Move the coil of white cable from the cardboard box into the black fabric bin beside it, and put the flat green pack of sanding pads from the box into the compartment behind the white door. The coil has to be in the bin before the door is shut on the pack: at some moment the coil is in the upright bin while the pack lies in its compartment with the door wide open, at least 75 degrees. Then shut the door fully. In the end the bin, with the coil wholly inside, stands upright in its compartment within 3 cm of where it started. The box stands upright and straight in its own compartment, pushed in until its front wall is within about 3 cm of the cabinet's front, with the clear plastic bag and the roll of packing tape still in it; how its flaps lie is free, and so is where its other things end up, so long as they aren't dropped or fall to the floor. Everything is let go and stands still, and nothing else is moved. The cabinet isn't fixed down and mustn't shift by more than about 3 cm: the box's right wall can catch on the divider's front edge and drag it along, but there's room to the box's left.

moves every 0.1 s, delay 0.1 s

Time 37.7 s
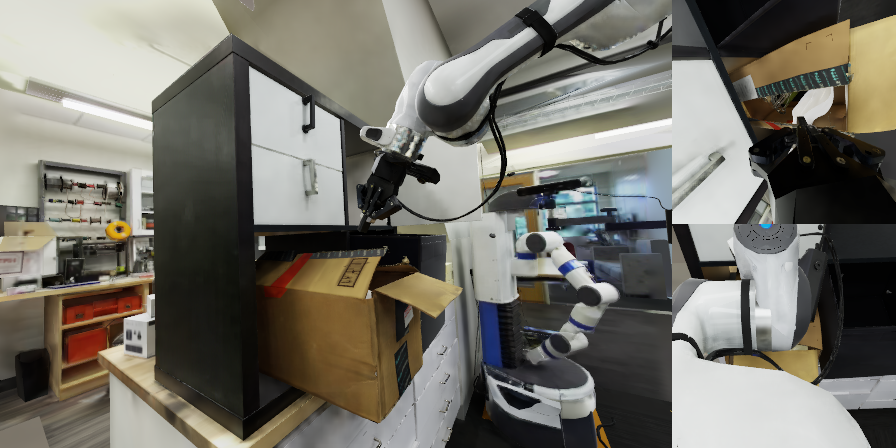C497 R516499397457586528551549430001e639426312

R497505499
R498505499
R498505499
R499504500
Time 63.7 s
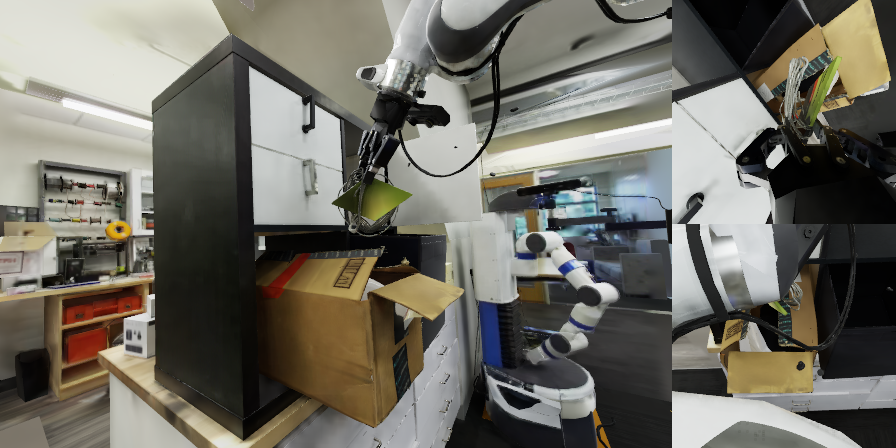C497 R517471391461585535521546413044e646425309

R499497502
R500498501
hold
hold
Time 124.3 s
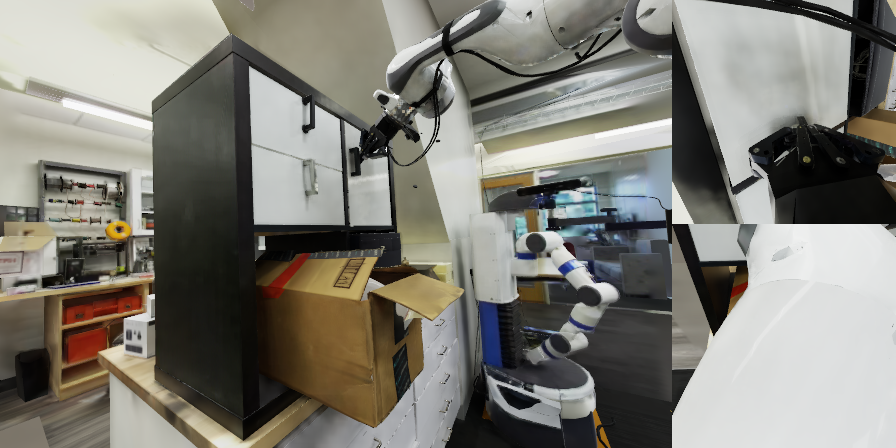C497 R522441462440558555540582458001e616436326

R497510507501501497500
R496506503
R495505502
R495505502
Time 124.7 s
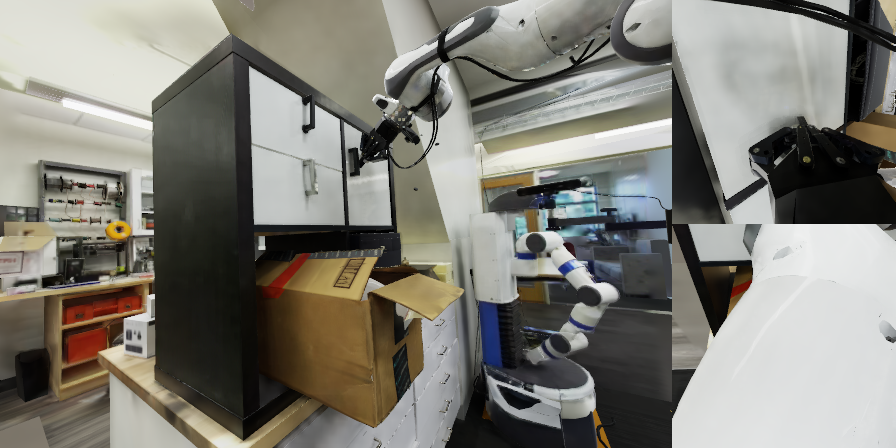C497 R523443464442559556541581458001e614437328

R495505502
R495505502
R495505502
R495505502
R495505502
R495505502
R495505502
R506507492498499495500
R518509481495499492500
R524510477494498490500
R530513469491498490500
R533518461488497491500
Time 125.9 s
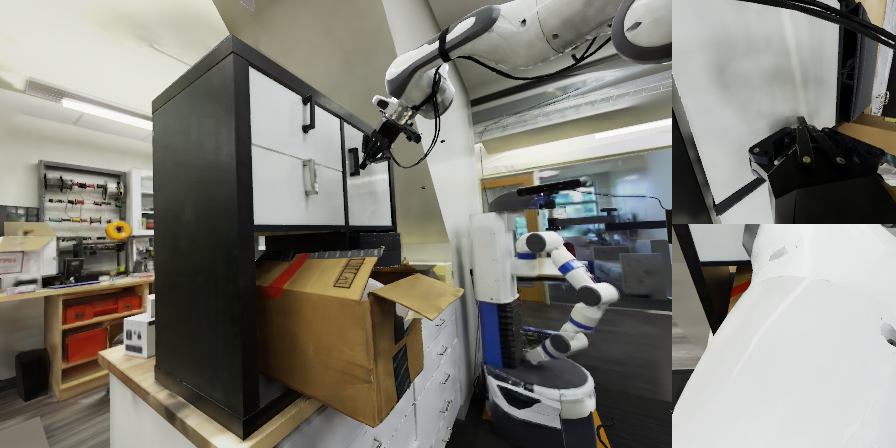C497 R525445463445563554546577456001e615437327

R532521460488496493500
R528533461487495495500
R523544463487495496500
R520554465486495496500
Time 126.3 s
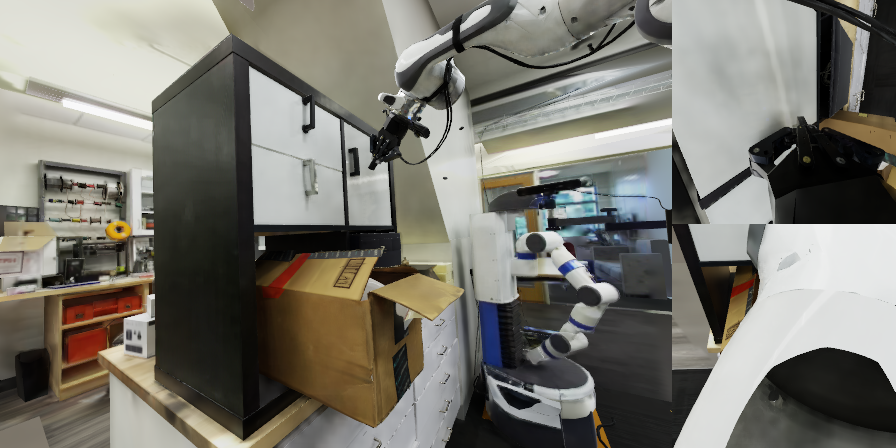C497 R533449456451573547553568450001e620434325

R513544470489495497500
R509545470490495498500
R507546470491494498500
R506551468490493498500
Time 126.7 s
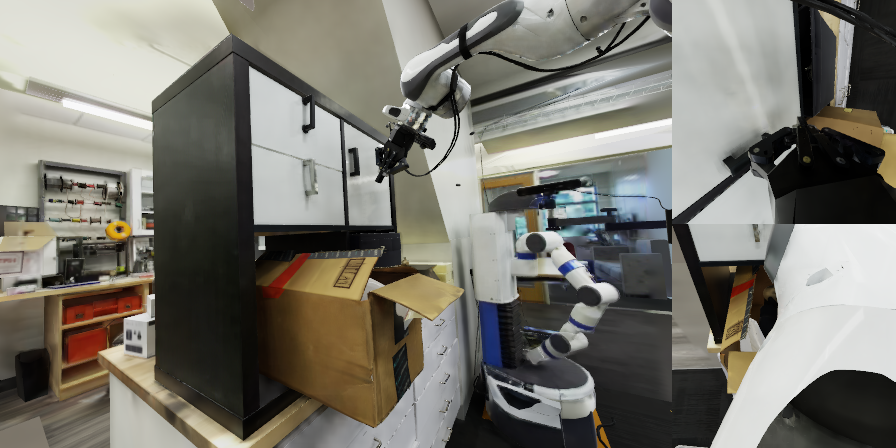C497 R537459454453578541556562445001e623432324

R505541471492493499500
R505541471492493499500
R505542470491493500500
R505548469490492500500
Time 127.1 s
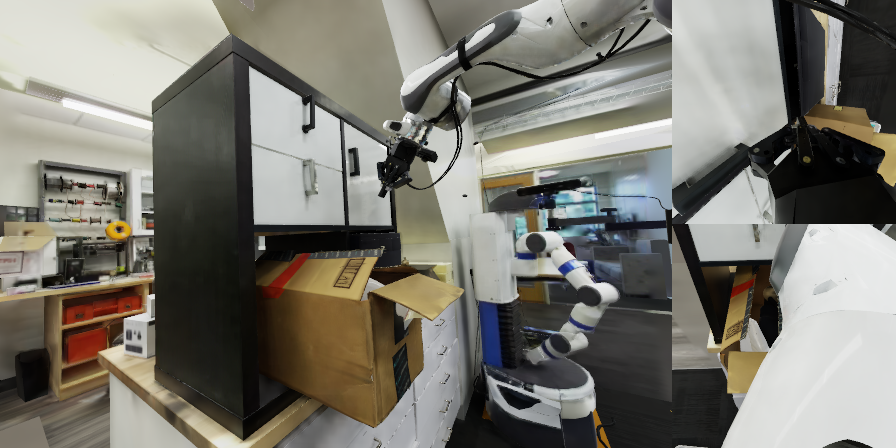C497 R538473450455583534559556441001e624432324

R504538472491493501500
R504539472491493501500
R503541472490493501500
R503547470489493500500
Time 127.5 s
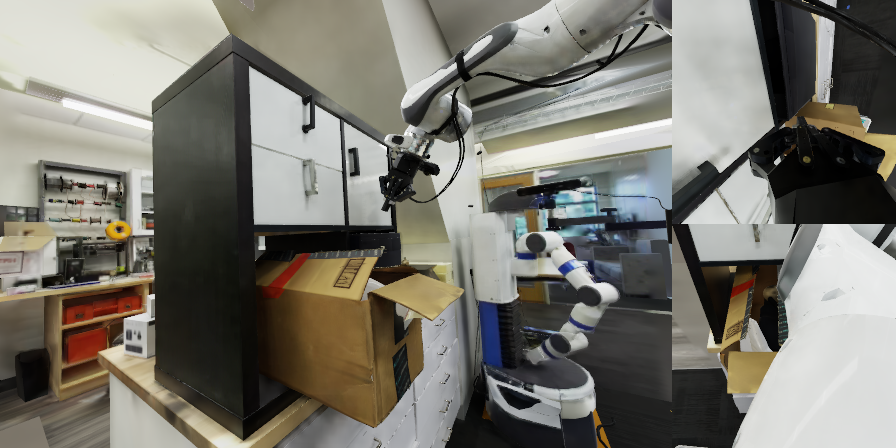C497 R539484447456586526561550439001e624432324

R503539474492493500500
R503541476492494500500
R501544477492494499500
R501551476491494499500
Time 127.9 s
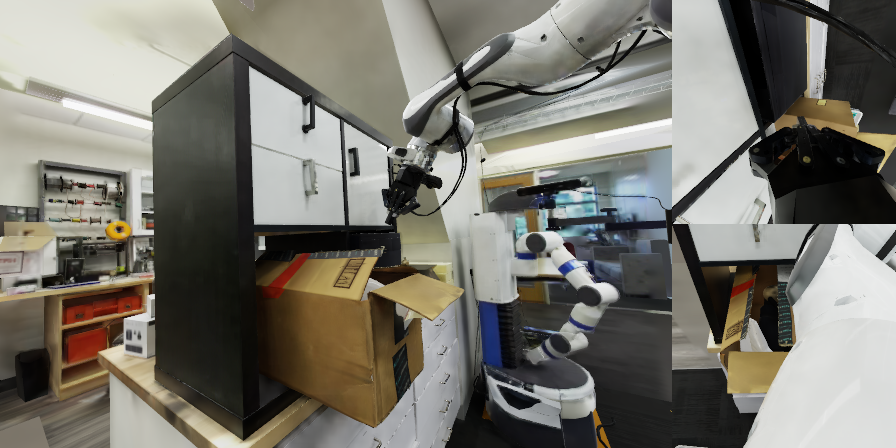C497 R541495443455588518563545437001e623433325

R501542480493495499500
R499544482494495499500
R497546482494495499500
R496548481493495499500
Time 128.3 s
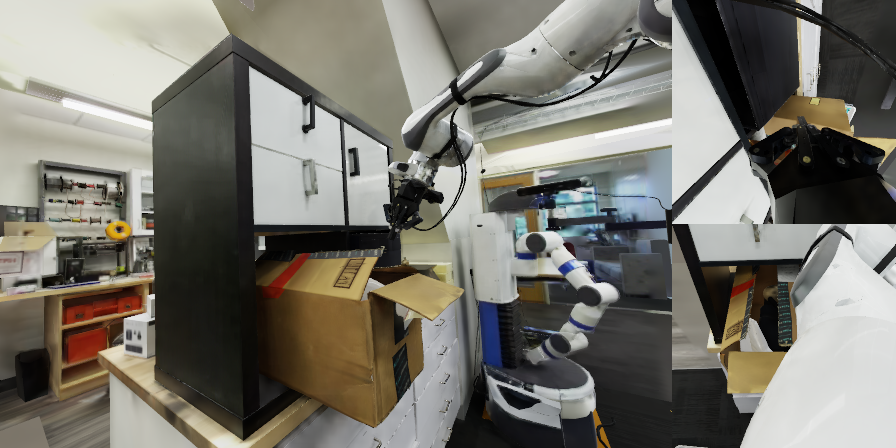C497 R541506441456589511565540436001e621434326

R495552482493495499500
R493554483494496499500
R493546484495496500500
R491546485496496500500
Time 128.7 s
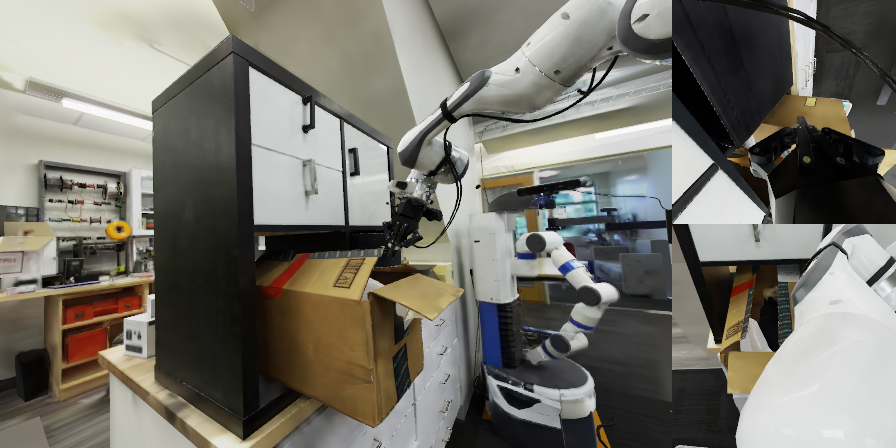C497 R540520439456590504566536434001e616437329

R489545486496497500500
R490539487497497501500
R487540486498497501500
R485540485498497501500
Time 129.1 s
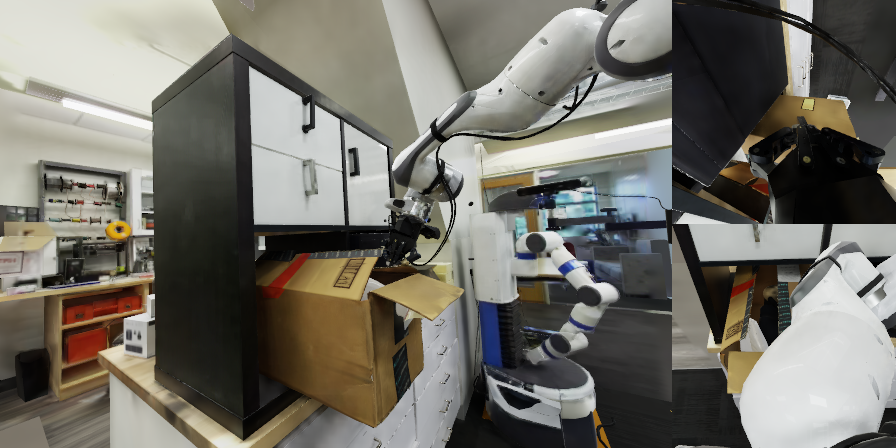C497 R537532437456590499567533433001e611441332

R484530482
R484520479
R485509478
R486501477
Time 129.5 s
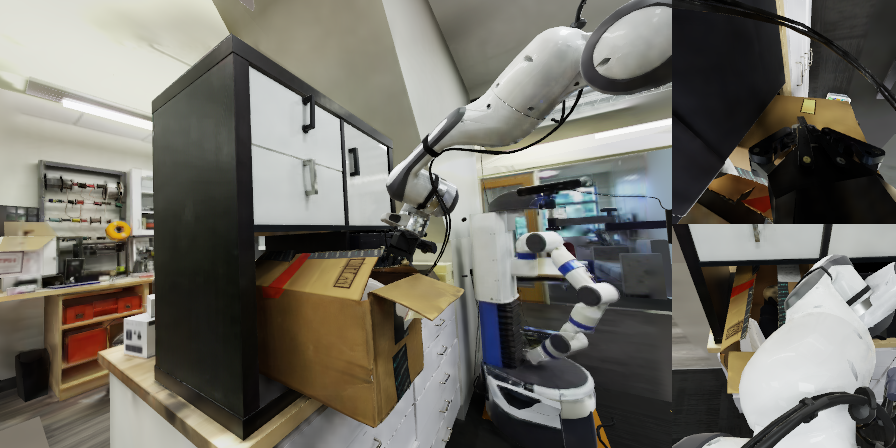C497 R533541435455589497567531433001e607444334

R490499480
R494498482
R506486486501502499500
R517473489501505498500
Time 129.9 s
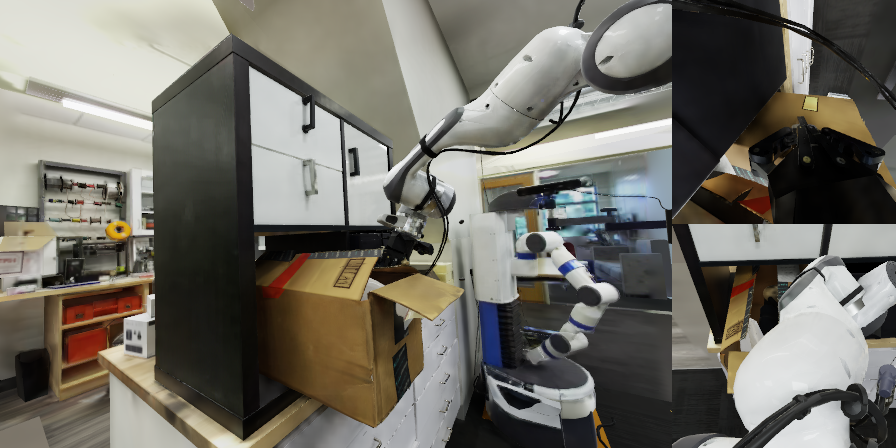C497 R530542434455589497568532434001e607444333

R526461485500510497500
R531451478499513496500
R530451465496517496500
R528456453494520497500
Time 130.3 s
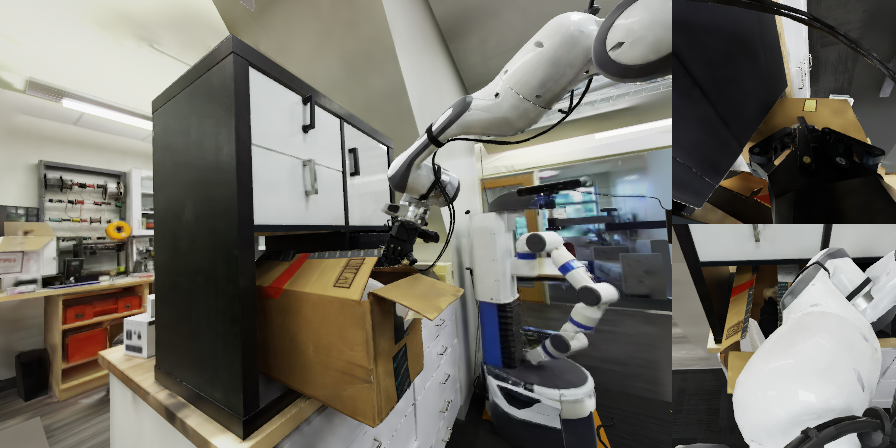C497 R536532437459591503561530426001e611440331

R525464446493521498500
R524469443493522499500
R519478445494518500500
R515485449494514501500
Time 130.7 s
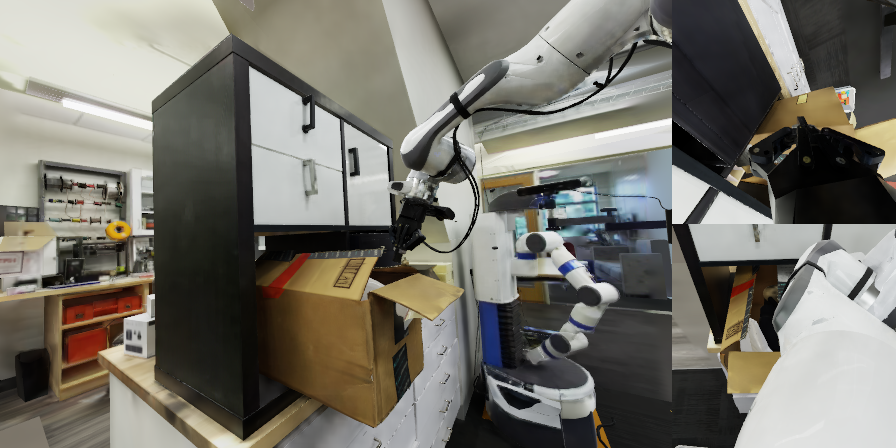C497 R543519431464593509541525412001e623432324

R512490452495510502500
R511493456495509501500
R510493451495512501540
R508490445495516501540
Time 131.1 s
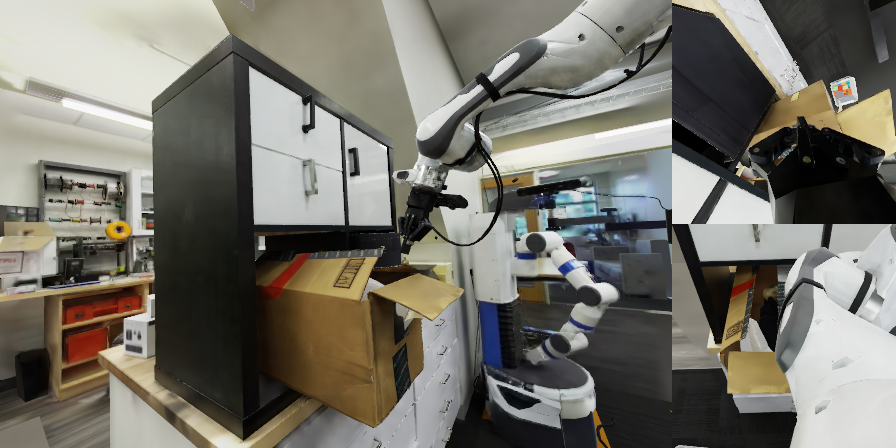C497 R546514425466593511527521406001e634429321

R505490437494518502540
R503491431494519503540
R502495428494519504540
R502499428495520504540
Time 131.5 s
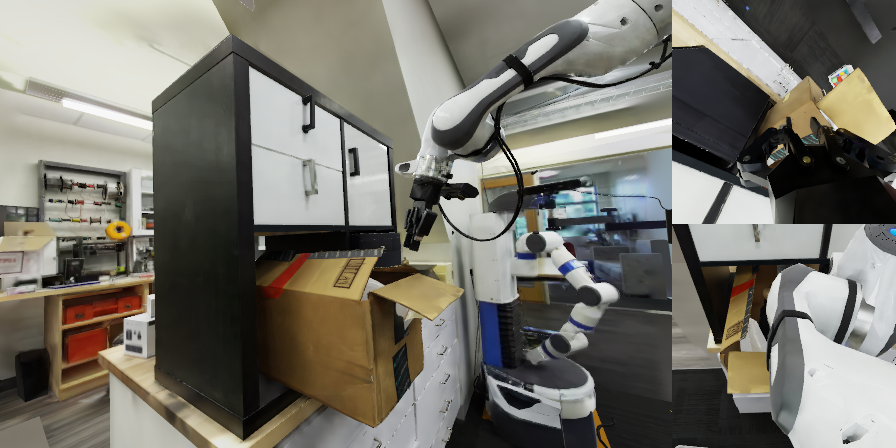C497 R548511414471595513502514401045e646427319

R501503427496520503537
R501505427496519503525
R502505443498512503512
R503505444499512503500
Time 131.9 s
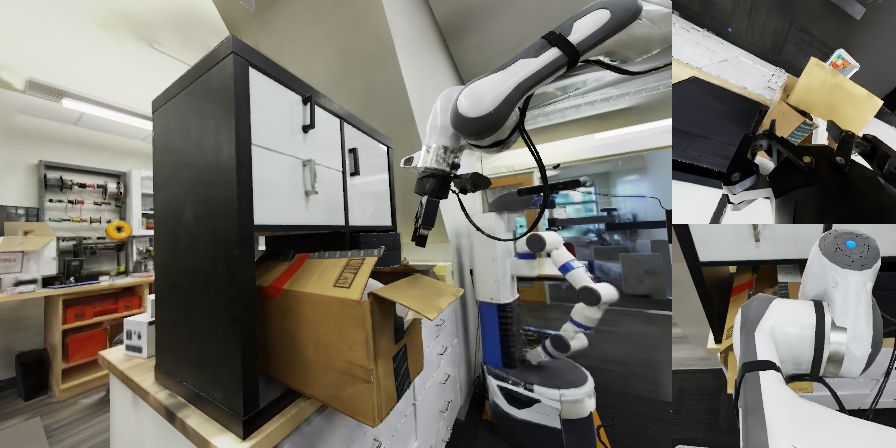C497 R547511399473595514477508403088e654426314

R504505444499514502500
R504504451500510502500
R503503449500510502500
R505503451500510502500
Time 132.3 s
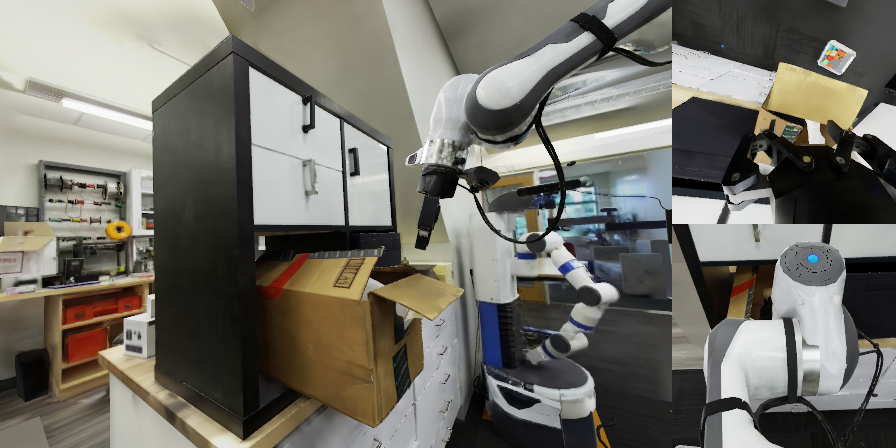C497 R545512388474595515460504408088e658426311

R506503453500510501500
R507503460501506501500
R508502464501504501500
R510502467501503500500
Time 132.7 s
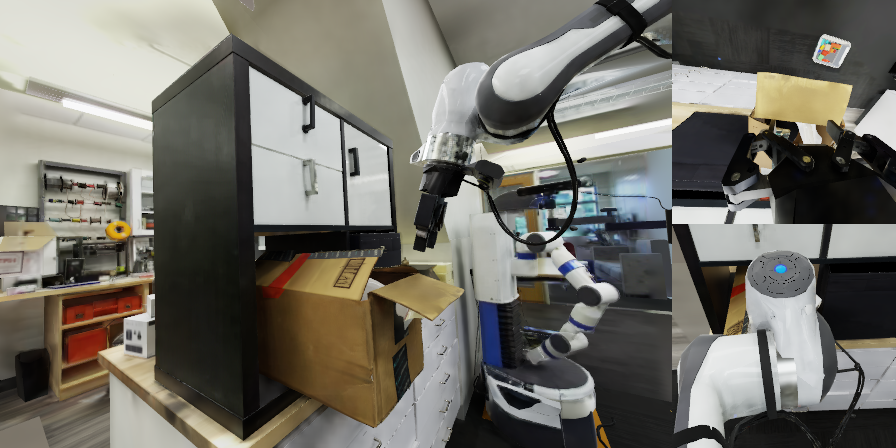C497 R544513381475596515449501414088e659426309

R510502467502503500500
R510502468502502500500
R511502469502502500500
R511501471502501500500
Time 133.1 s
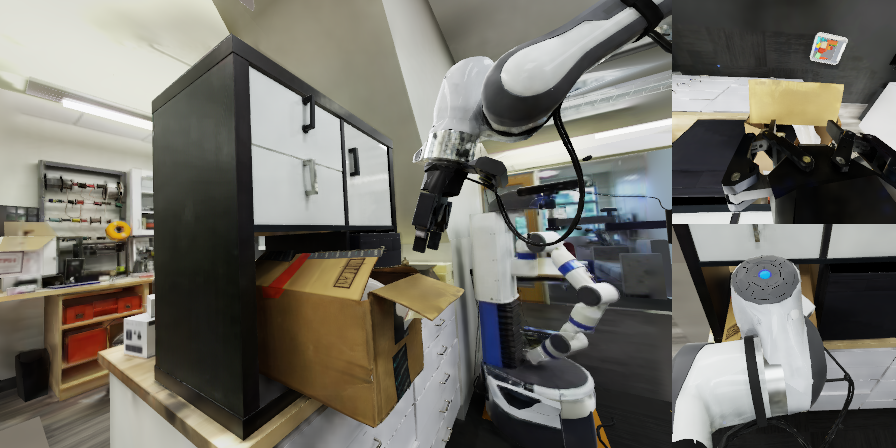C497 R543513376476596516442499419088e660426307

R512501472502501499500
R512501472502501499500
R512501474503499499500
R512501477503498499500
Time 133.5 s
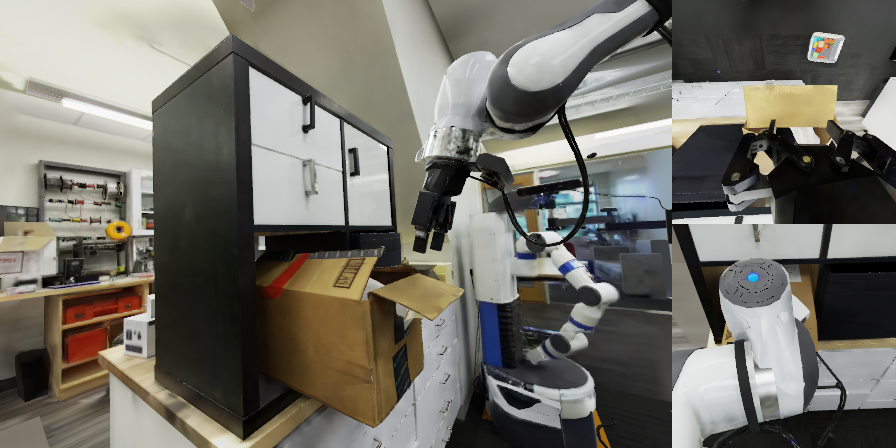C497 R543513373477596515438497422088e661426306

R512501480504497500500
R513501482504496500500
R512501482504496500500
R512501482504496500500
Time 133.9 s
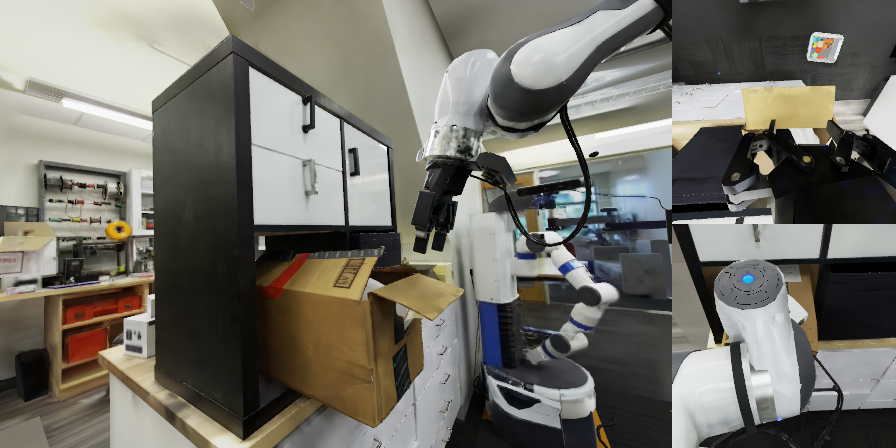C497 R543513372477596516437498423088e661426306

R510500483503496500500
R508499486502497501500
R505499491
R502500496
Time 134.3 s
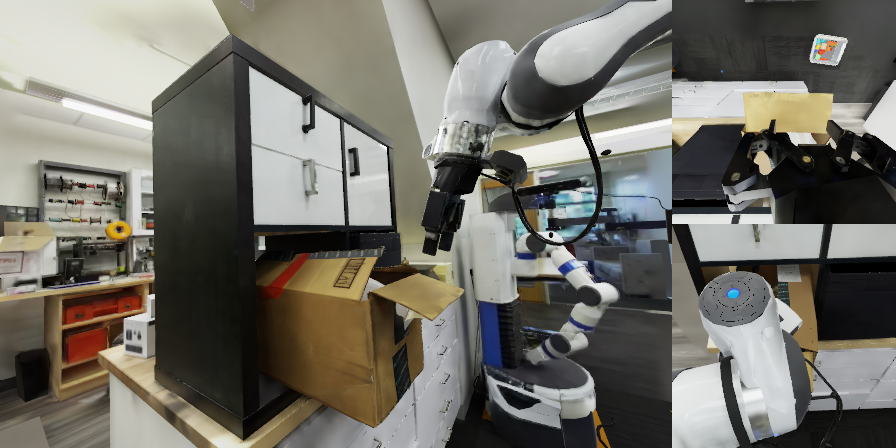C497 R546513369477596518439500421088e665426304

hold
R497501501
R496501502
R496501503
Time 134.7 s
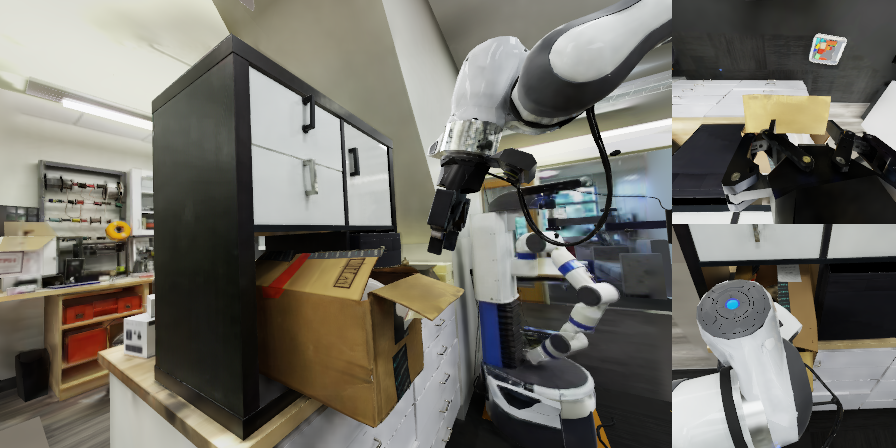C497 R547513367476595518440500420088e668427304

R497501503
R497501503
R497501503
R497501503
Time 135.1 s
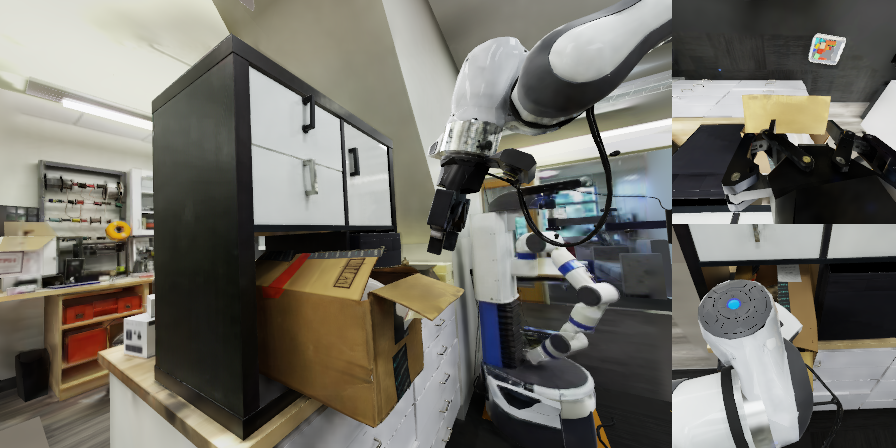C497 R547513367476595518440500420088e668427304

R497501503
R498515507499500498500
R499529510498501496500
R499530510498500496500
R499538511497500496500
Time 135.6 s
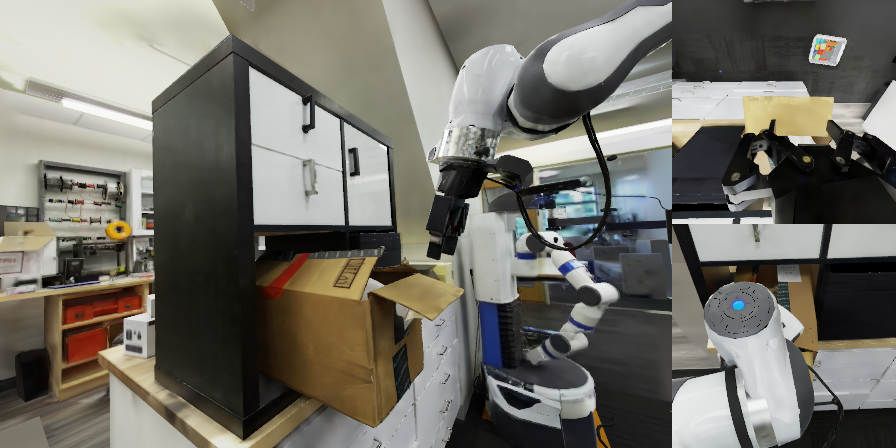C497 R547517369477596517439500421088e665426305

R500542511497499496500
R501535509497499497500
R499532507498499498500
R496528505
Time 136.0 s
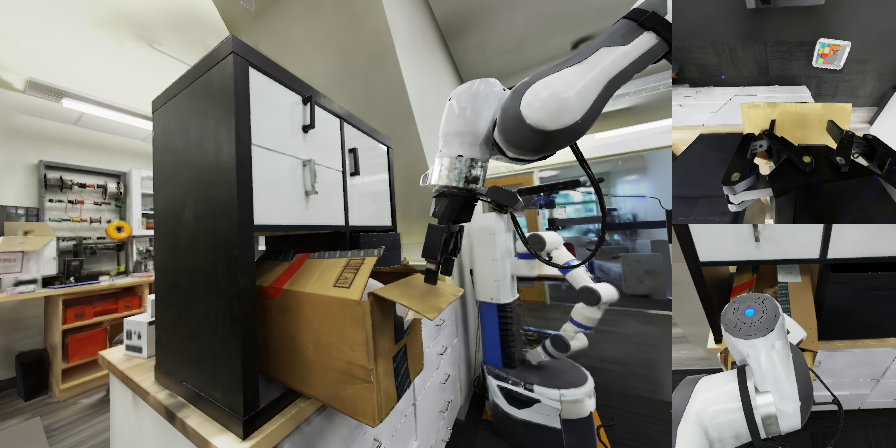C497 R547527373482597516438501422088e657425308

R493525505
R491524506499498502500
R487521509499498503500
R484518510499498503500
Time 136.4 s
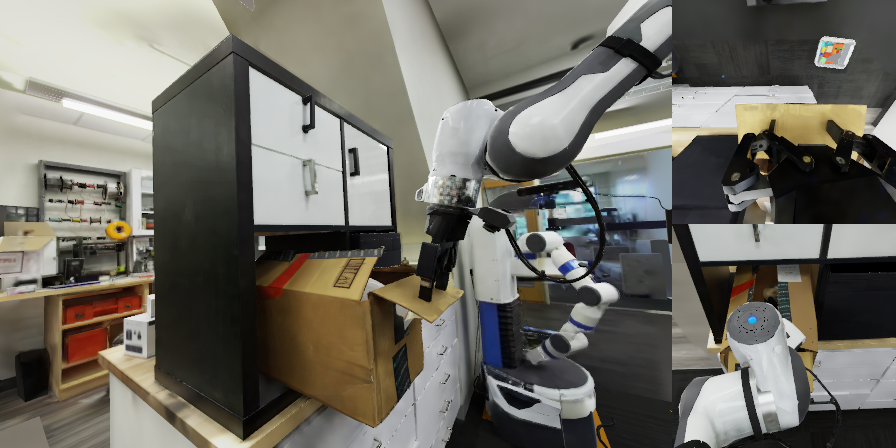C497 R545534375482597517438502422088e652425310

R481516512499499503500
R478513514499499503500
R477509516
R476507517500499503500
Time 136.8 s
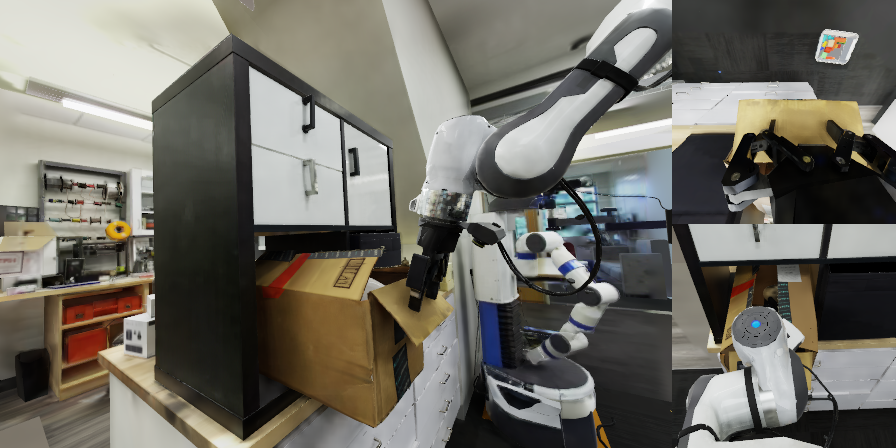C497 R541539378480596518438502421088e645426312

R475504517500499503500
R474502517500499503500
R473500517500499503500
R470498517501499504500
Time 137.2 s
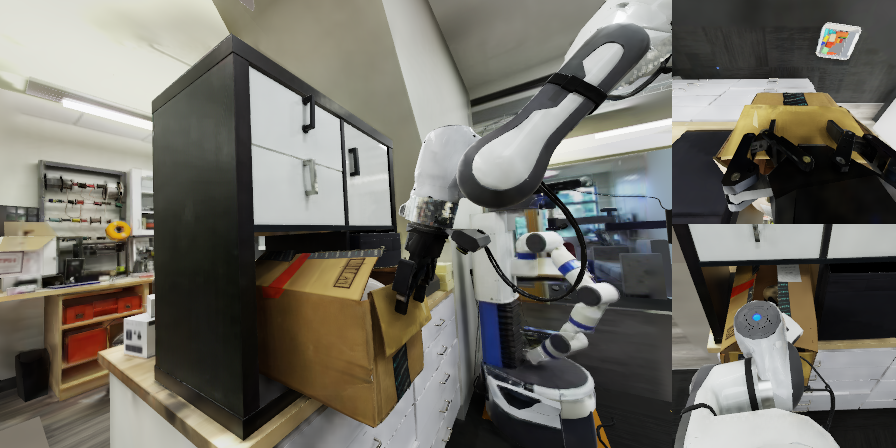C497 R535541382478596519438502421089e638427314

R468497518501498504500
R500500500500500500500
hold
R506500498
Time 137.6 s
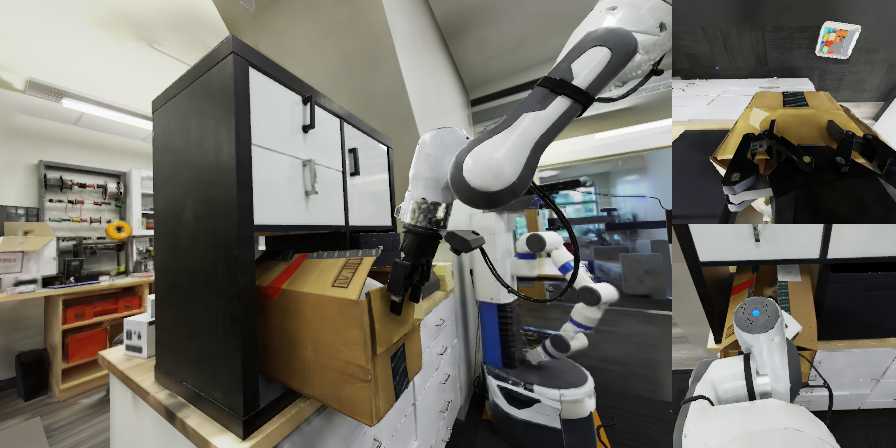C497 R533541383479596519438501422089e636427315

R506500498
R506500498
R506499498
R506499498
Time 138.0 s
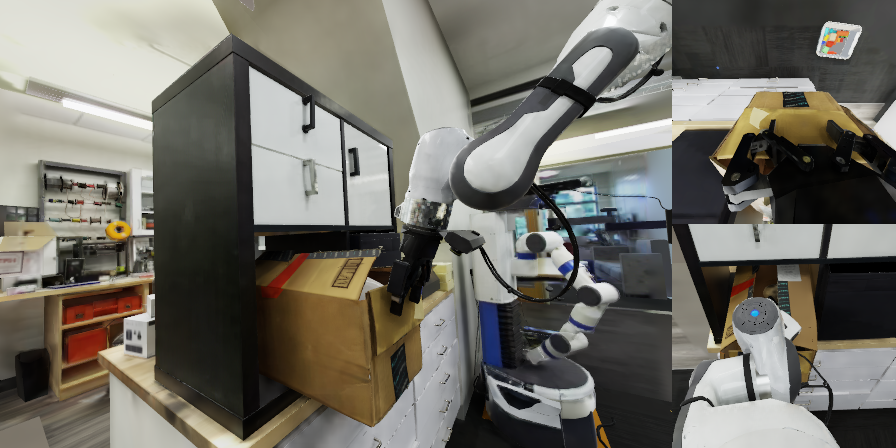C497 R533541383479596519438502421089e636427315

R505499498
R505498498
R504497499
R503496499
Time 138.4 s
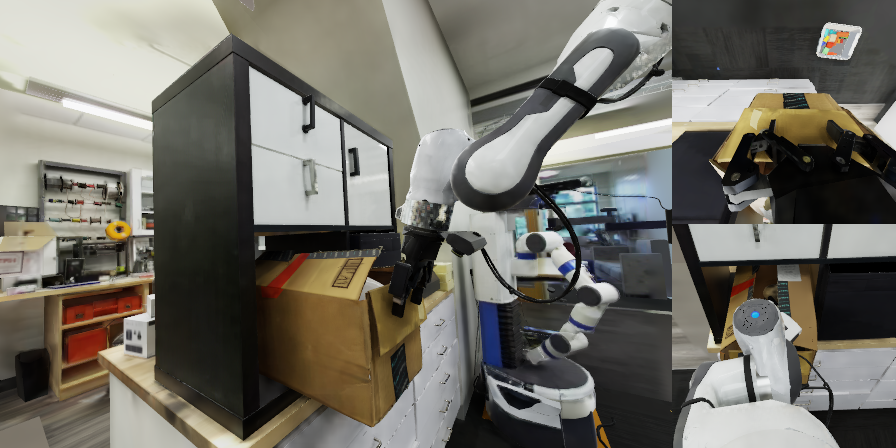C497 R534542383479596519438502422089e636427315

R502496499
R501497500
R500497501
R499498501
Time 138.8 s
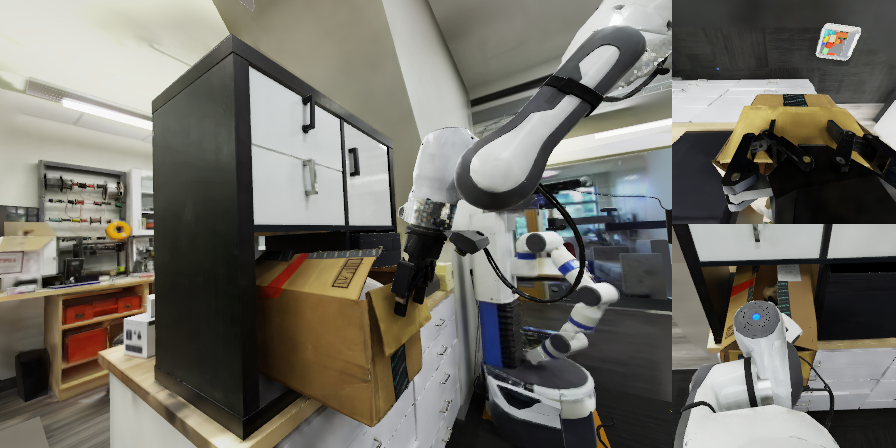C497 R535541382479596519438502421089e638427314

R499499501
R499499501
R499500501
R496498504500499501500
R493497506499498502500
R491498506
R490498507
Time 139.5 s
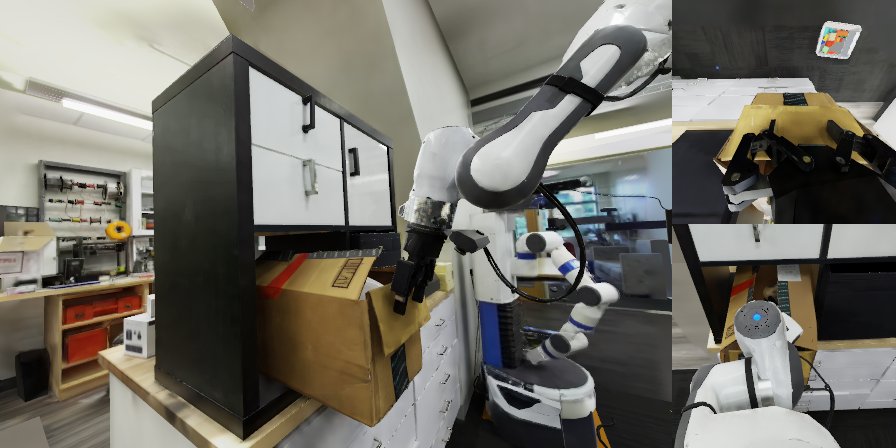C497 R535541382478596519438501422089e638427314

R488499507
R486500508
R485500508500498501500
R484502509
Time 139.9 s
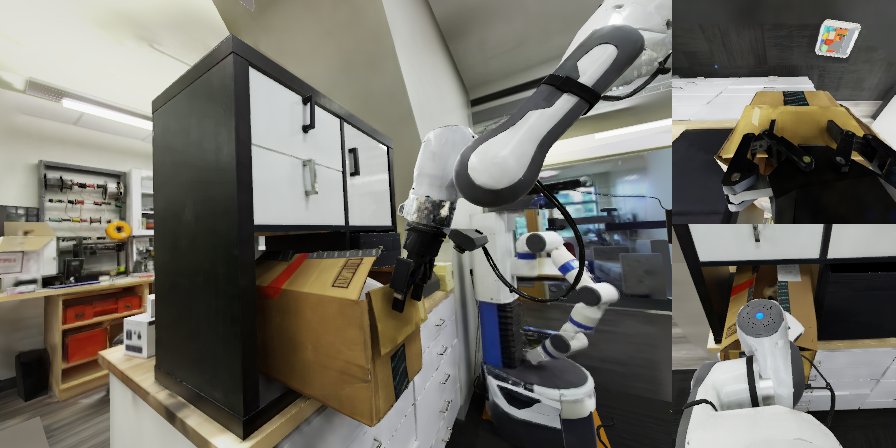C497 R534540383477595519438500421089e638427314

R483503509
R481503510
R479504511
R478504512
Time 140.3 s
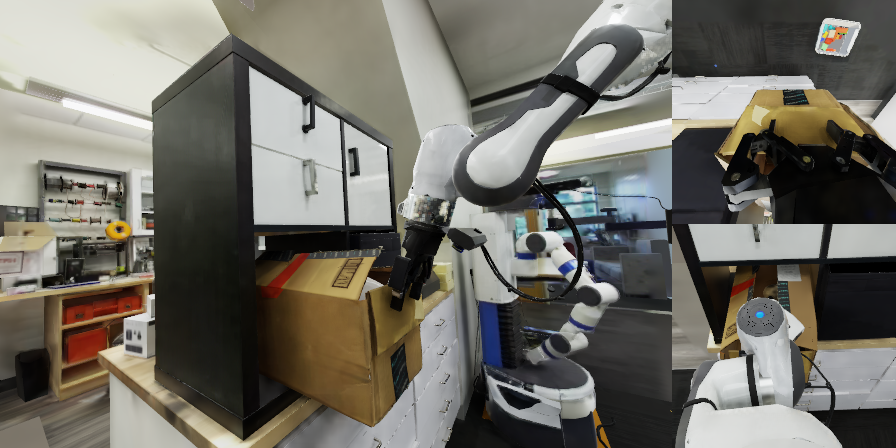C497 R534539384476595519438500422089e638427314

R475505513500498501500
R471505516
R467505518501498501500
R464505520502498501500
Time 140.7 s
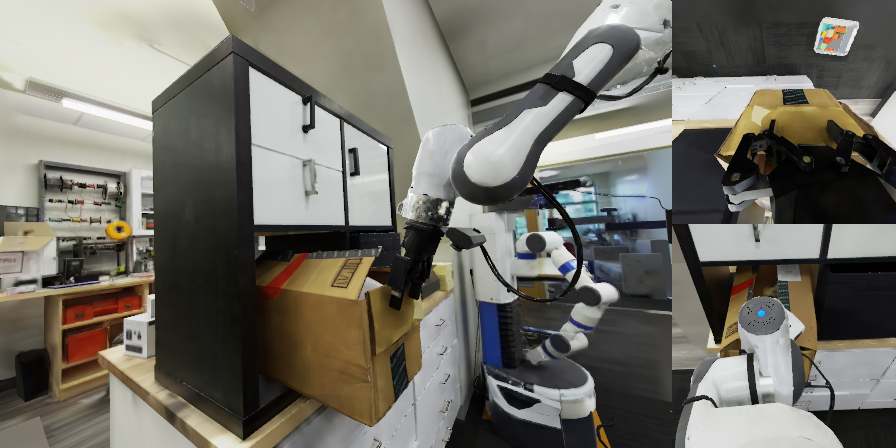C497 R533539384476595518438499422089e637427315

R462506521502497502500
R460506521502497502500
R457507523503497502500
R500500500500500500500
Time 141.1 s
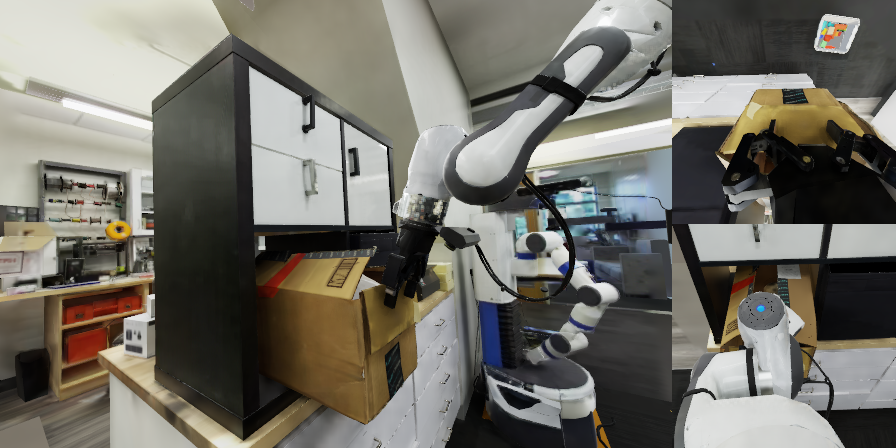C497 R531538385475595519437499422089e636427315

R500500500
R502500498
R502501499
hold
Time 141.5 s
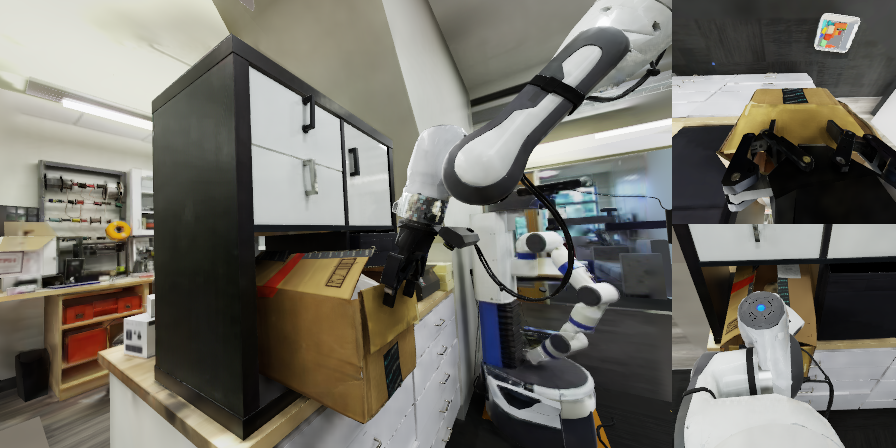C497 R530538385475595519437499422089e636427315

hold
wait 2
R502512498502499501500
R504523497503498503500
R504531497504498503500
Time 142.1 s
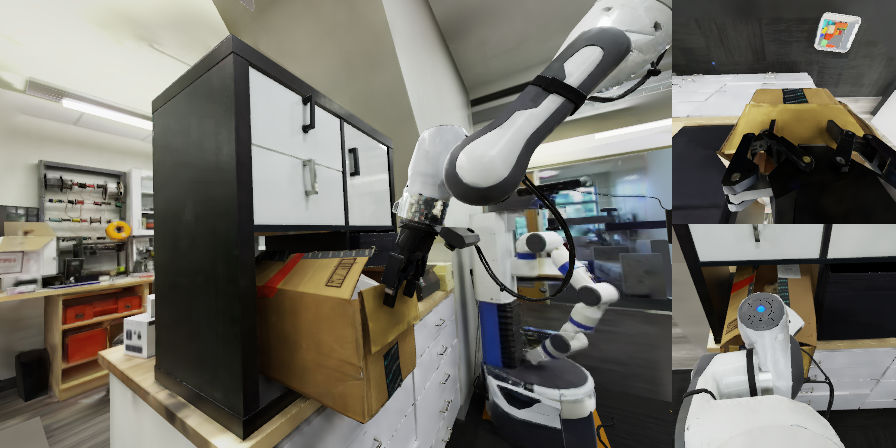C497 R531539385474594520438499422089e636427315

R504537496503498503500
R501539498503499502500
R498541500
R494533503
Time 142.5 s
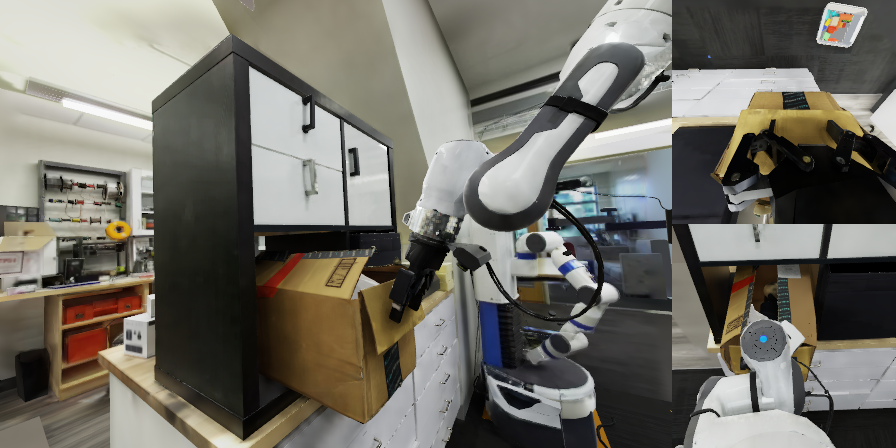C497 R533546384469592523439499421089e635427315

R490524506
R487515507
R485509508
R483507508
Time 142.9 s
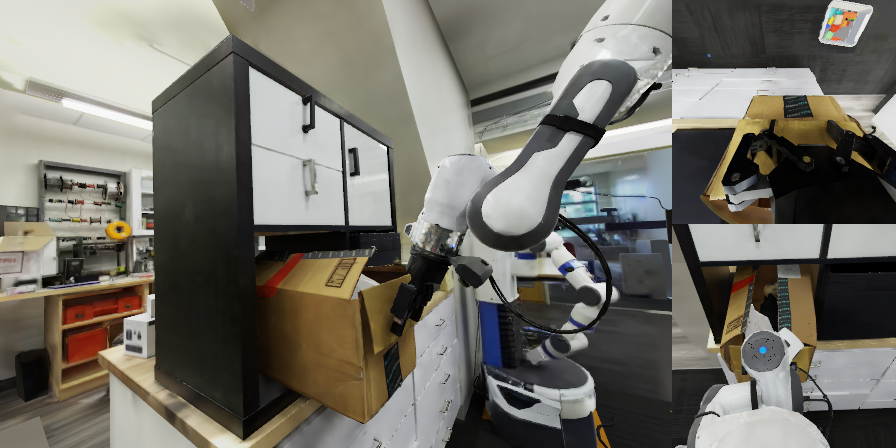C497 R532551385469592524439500421089e631428316

R481506509
R480506509
R480506508
R480507508
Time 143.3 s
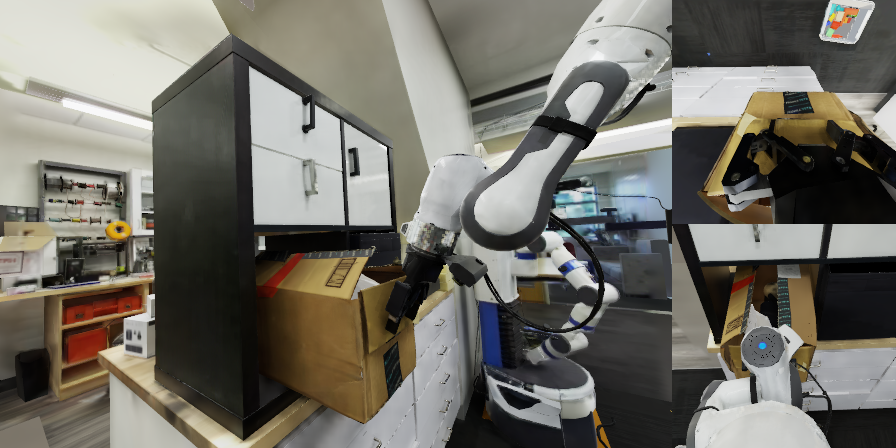C497 R531550386469592525438500421089e630429317

R477506510
R474506511
R471505513501498500500
R468505515
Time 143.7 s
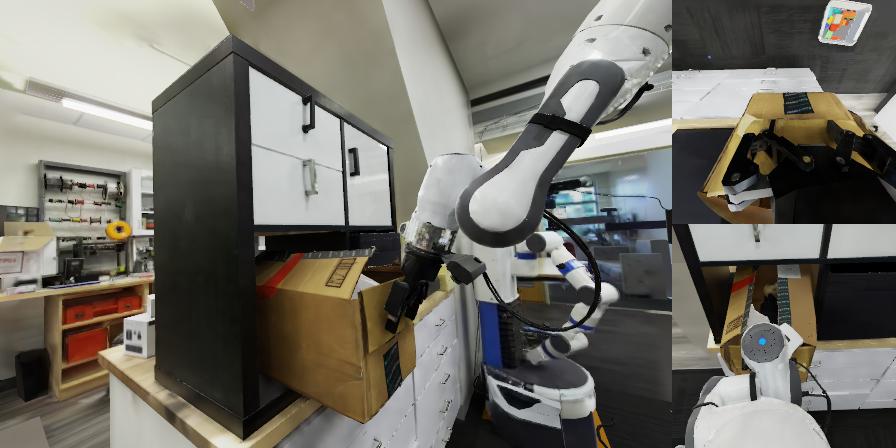C497 R531550386471593523438500422089e629429317

R465505517
R463505519502498501500
R462506520502497501500
R461506521502497502500
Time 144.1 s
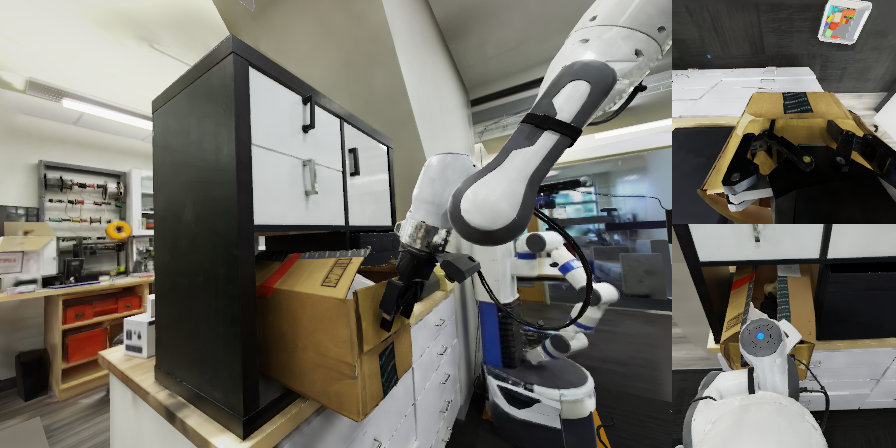C497 R528549387470593524437500422089e628429317

R462507522502497501500
R462508522502497501500
R463509522502497501500
R463509522502498501500
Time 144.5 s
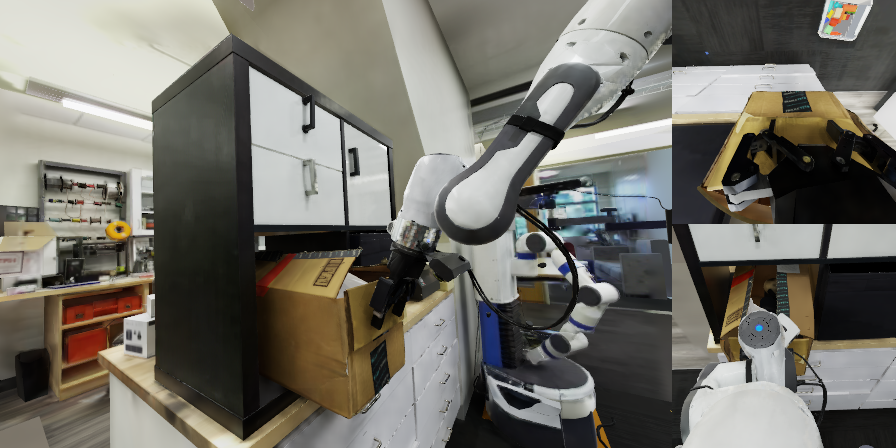C497 R524549389470592524438500422089e625430318

R500500500500500500500
hold
R505500497
R505500497
